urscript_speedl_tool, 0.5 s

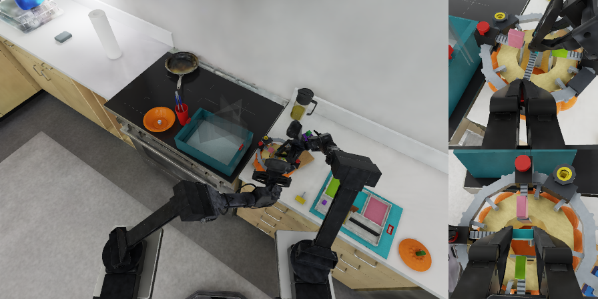R 246 920 538, -61 75 27, 49 8 87, 24. L 205 909 461, 20 48 85, 97 1 -24, 0. Camera 1082, 1 86 51, 100 -1 0

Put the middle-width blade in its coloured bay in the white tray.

speedl(in_tool([0.000, -0.001, 0.000, 0.00, 0.00, 0.00]), a=5) # right
rq_move(255) # right
speedl(in_tool([0.004, 0.000, 0.000, 0.01, 0.02, 0.00]), a=5) # left
rq_move(255) # left
